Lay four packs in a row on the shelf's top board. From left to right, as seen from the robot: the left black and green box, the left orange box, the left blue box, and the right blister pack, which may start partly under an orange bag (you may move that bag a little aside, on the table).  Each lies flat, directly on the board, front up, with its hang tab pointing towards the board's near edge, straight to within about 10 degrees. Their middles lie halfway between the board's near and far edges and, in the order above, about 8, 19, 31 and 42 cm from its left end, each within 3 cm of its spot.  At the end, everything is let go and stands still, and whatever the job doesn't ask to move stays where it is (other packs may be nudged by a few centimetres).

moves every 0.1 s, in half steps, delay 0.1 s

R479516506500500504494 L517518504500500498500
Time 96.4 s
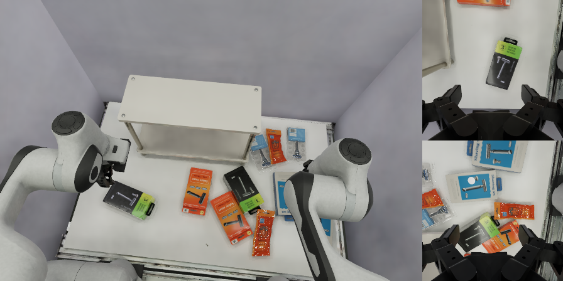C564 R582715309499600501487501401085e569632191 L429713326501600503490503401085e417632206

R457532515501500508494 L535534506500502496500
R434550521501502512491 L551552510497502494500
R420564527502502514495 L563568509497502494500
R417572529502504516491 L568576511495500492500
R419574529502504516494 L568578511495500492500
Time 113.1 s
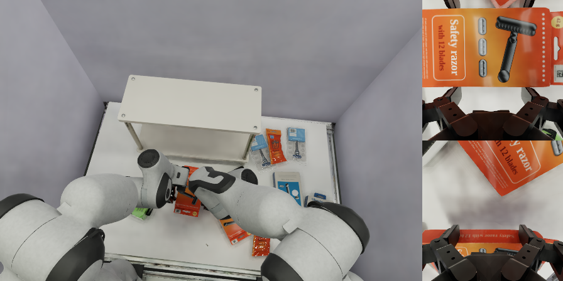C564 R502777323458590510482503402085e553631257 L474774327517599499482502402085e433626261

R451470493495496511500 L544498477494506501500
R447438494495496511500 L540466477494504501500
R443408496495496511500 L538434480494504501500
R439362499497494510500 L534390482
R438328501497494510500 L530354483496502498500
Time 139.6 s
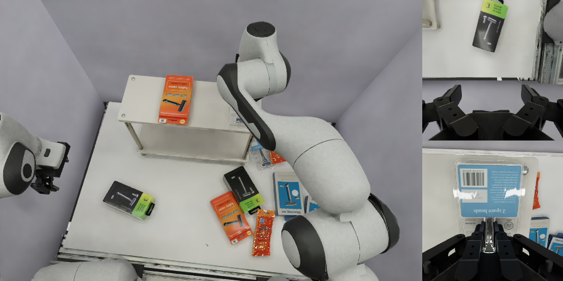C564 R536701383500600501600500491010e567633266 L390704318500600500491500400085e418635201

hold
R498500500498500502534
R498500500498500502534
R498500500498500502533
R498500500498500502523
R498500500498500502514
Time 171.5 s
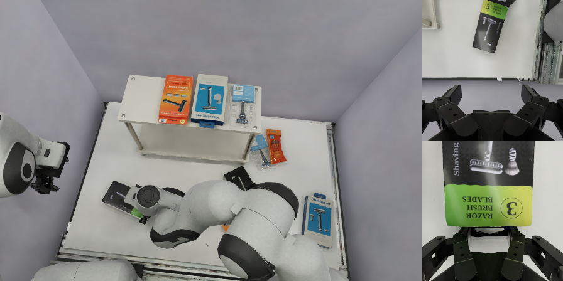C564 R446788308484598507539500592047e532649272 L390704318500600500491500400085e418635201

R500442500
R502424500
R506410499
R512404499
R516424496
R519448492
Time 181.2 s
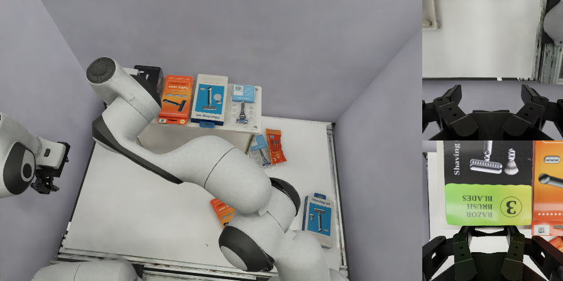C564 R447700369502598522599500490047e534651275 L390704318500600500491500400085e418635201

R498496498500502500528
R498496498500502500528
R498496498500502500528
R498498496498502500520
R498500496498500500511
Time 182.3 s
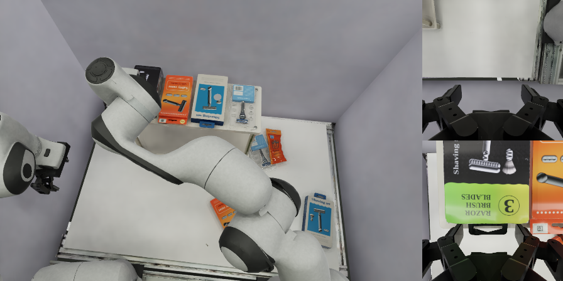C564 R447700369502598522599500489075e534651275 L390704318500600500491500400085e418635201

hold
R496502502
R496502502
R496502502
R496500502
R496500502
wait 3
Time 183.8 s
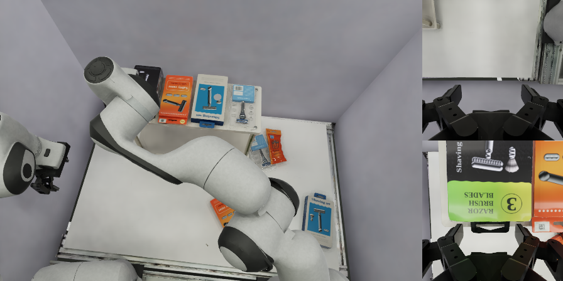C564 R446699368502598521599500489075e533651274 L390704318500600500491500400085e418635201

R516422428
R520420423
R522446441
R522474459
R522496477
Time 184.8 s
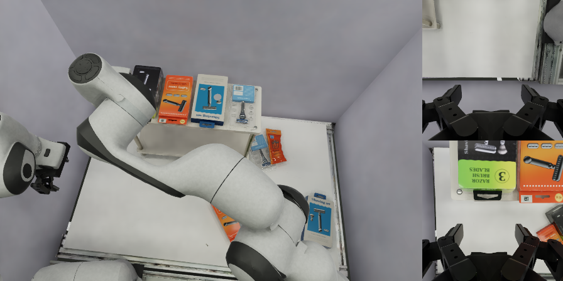C564 R447685357502598521599501489075e536644268 L390704318500600500491500400085e418635201

R505510493
R500514496
R496514500
R496508502
R496502504
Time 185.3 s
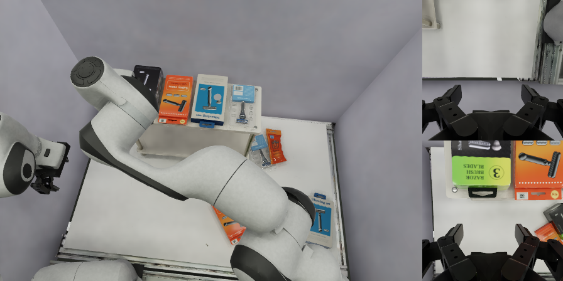C564 R448686355502598521599500489075e538642266 L390704318500600500491500400085e418635201

R498498504
R496496504
R496496502
R496496502
R496496502
R496496502
R496498502
R498498500
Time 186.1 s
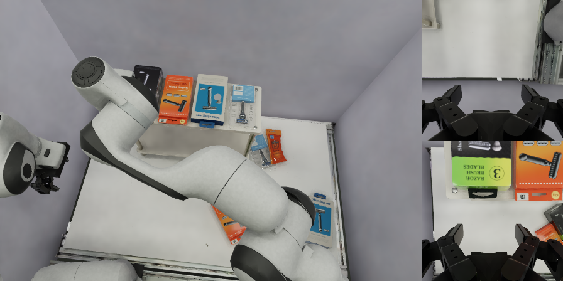C564 R448686356502598522599500489075e538642266 L390704318500600500491500400085e418635201

hold
hold
hold
hold
hold
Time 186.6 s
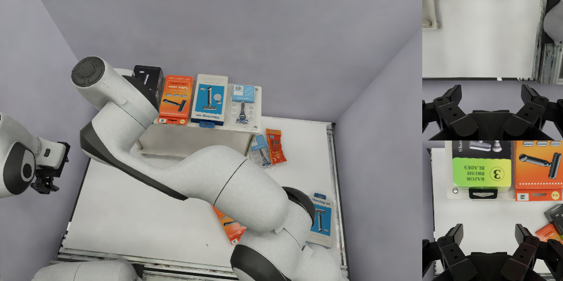C564 R448685356502598522599501489075e538642266 L390704318500600500491500400085e418635201

hold
hold
hold
hold
hold
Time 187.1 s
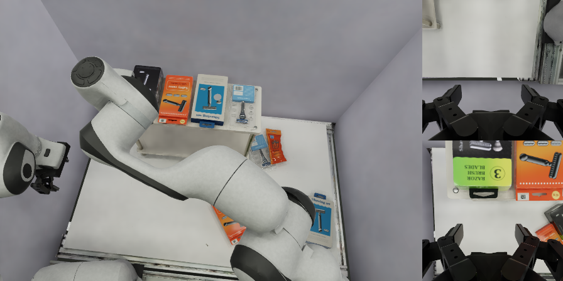C564 R448685355502598522599501489075e538642266 L390704318500600500491500400085e418635201

hold
hold
hold
hold
hold
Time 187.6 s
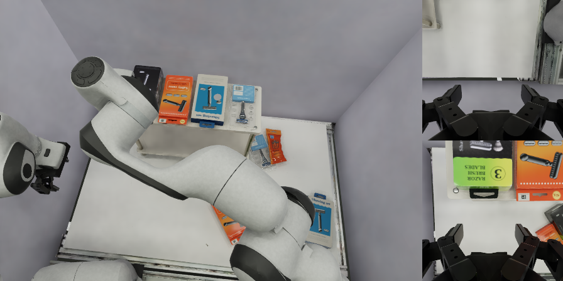C564 R448686356502598522599501489075e538642267 L390704318500600500491500400085e418635201

done
